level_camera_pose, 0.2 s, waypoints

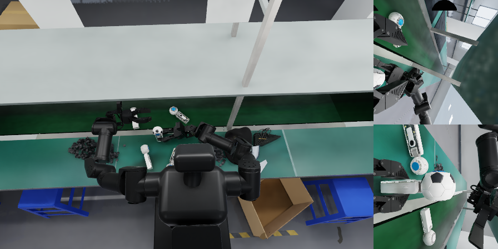R -195 1232 540, -93 36 -6, -7 0 100, 31. L -233 1059 618, 97 15 19, 23 -41 -88, 82. Camera 1290, 0 89 46, 100 1 0
R451808385407536494493500600031 L442765405597515519523459412082

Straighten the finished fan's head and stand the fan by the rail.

R451809385407536493493500600026
